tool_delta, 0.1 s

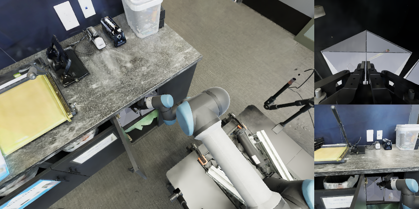R -180 987 488, -85 50 15, 17 -1 99, 3. Camera 1147, 0 89 45, 100 0 0

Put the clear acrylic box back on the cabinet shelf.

R499500498500500500517
